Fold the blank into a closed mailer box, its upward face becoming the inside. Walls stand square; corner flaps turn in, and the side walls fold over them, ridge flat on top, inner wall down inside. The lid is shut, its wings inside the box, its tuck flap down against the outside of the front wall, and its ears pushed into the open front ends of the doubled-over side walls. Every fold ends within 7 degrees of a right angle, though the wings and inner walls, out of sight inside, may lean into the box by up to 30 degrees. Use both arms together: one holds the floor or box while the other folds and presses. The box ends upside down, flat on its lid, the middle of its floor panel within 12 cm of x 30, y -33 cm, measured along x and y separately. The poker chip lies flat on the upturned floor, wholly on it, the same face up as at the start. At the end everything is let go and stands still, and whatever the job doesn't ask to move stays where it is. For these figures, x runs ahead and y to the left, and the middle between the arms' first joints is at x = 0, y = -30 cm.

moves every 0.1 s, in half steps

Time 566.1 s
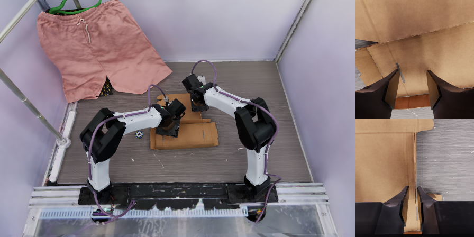C561 R529722393507586551599490504014 L492733365504594534598503481049

R510454480509498513500 L509540502
R525454473507498517500 L509540502
R542468467503498518500 L509540502
R561502470493498516500 L509540502
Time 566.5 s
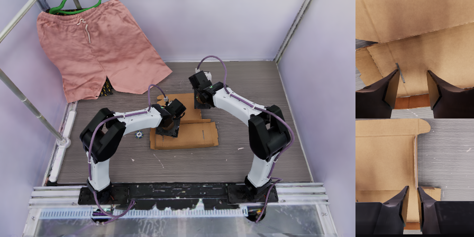C561 R531711391496582557600502503014 L492733365504594534598503481049

R566528473486496511500 L509540502
R558540474483494507500 L509540502
R540548476486490501500 L509540502
R526548477489488498500 L509540502
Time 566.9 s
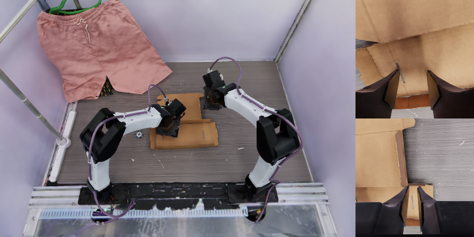C561 R538714390491584553599511500014 L492733365504594534598503481049

R518548480493488495500 L509540502
R519544482495490495500 L509540502
R520536486495490493500 L509540502
R518536486496492493500 L509540502
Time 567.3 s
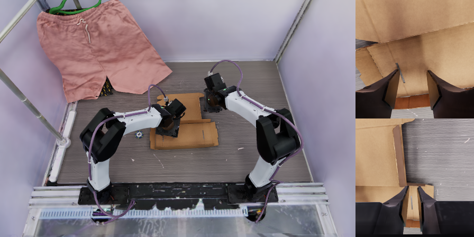C561 R538716389489585552599513501014 L492733365504594534598503481049

R518538488496492491500 L509540502
R518544486496492491500 L509540502
R517544484494492489500 L509540502
R517542484494492489500 L509540502
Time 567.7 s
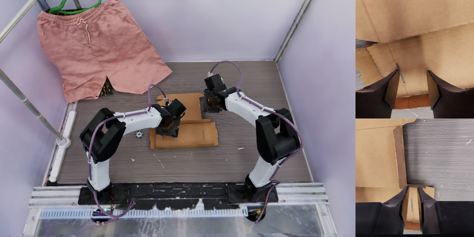C561 R538717389488584553599513502014 L492733365504594534598503481049

R519540484494494489500 L509540502
R519540484494494489500 L509540502
R521540482492492489500 L509540502
R521538482491494487500 L509540502
